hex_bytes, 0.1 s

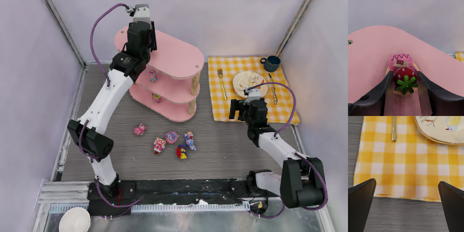R 309 848 527, -2 44 90, 100 -3 4, 87. L -115 548 667, -4 18 98, 100 -3 4, 30. Camera 955, -1 87 50, 100 1 0

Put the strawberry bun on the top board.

800800800800800800000800800800800800800FFF
